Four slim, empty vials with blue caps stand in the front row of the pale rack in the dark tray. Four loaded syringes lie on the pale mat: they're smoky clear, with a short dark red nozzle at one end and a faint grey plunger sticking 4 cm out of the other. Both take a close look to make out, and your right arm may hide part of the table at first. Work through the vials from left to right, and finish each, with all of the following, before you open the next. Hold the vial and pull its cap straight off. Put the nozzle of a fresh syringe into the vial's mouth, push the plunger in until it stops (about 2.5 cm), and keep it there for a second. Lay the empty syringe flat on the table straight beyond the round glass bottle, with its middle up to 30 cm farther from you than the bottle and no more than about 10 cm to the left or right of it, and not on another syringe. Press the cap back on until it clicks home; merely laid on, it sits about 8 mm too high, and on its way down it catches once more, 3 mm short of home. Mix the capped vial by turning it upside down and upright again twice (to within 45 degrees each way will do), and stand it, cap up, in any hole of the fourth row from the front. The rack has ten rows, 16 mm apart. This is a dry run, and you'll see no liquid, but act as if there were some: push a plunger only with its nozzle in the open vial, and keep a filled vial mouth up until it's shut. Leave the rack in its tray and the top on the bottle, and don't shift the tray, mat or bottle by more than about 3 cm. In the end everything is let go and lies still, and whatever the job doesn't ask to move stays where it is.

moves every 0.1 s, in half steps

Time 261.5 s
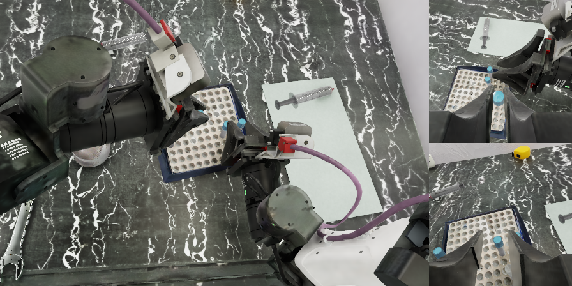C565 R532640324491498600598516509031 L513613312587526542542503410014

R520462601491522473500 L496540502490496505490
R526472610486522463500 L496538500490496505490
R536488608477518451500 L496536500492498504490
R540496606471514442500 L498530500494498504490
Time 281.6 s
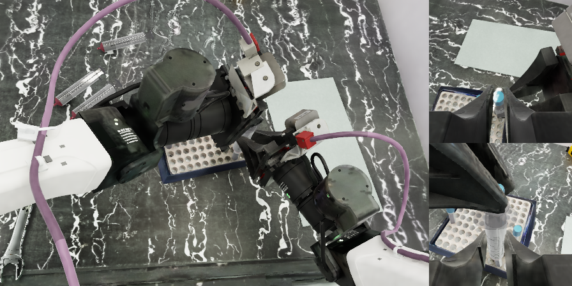C565 R534643318444508582582499557021 L536625320586530542544501410014

L502512496496500502490
L502486496500500498490
L504458496504502492490
R498498498 L489444485505502490490
L475428477507504488490
R496490498502498500490 L434450464500496498490
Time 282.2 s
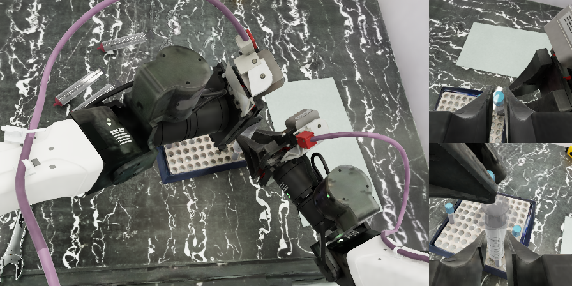C565 R534643318444508582583499556021 L534621318586527543544502410014

R496482498506498502490 L400488456491490510490
R496464496512498505490 L387518444483484519490
R496446496518496509490 L385530442481478525490
R498420492525496511490 L419516447485482521490
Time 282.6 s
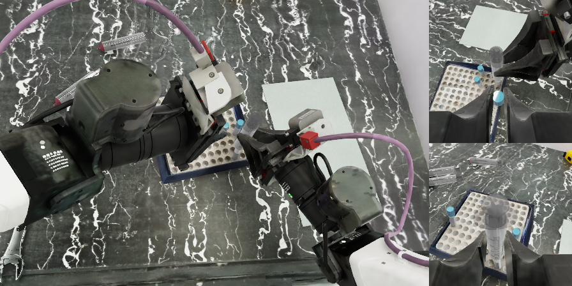C565 R534639318444505583583498556021 L519619309582534546548501413014

R501406488529496514490 L451500453489486513490
R505388482535498518490 L480500471492492508490
R509380478537500522490 L493510482492494506490
R494428496511498521490 L496512494494496504490
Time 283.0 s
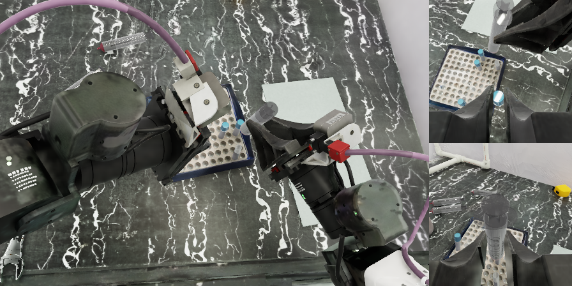C565 R535624316444486582583496556021 L514618305579539548552501414014

R477476513487496519490 L498506498
R449518545453494523490
R430526568434494528490
R417516580422498538490
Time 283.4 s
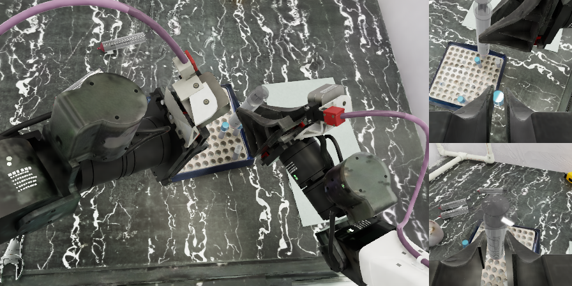C565 R529626323445498583582515555021 L514619305578540548553500415014

R418508578418502541490
R420504578415508545490
R420514578411512545490
R422534574407516543490
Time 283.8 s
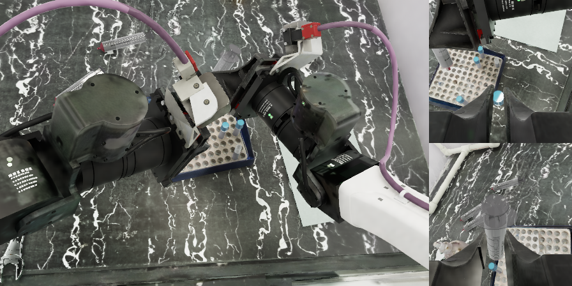C565 R518626337447520582578549539021 L514619304578540548553500415014

R422548570406520541490
R426556564406526539490
R429560560406532537490
R429558558408538535490
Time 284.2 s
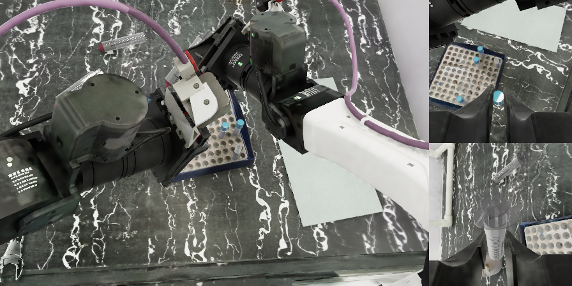C565 R507635350452547574570571501021 L514619304578540548553500415014

R431556560410544533490
R435566554410550527490
R439578549411554523490
R439578551421552520490
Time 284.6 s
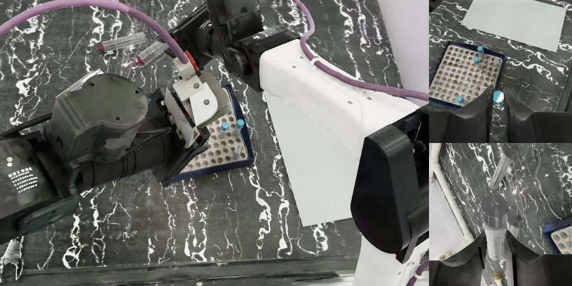C565 R496643362459568561556571458021 L514619304578540548553500415014

R435574556431550518490
R437562557451540515490
R441548553469530512490
R465554524478518505490
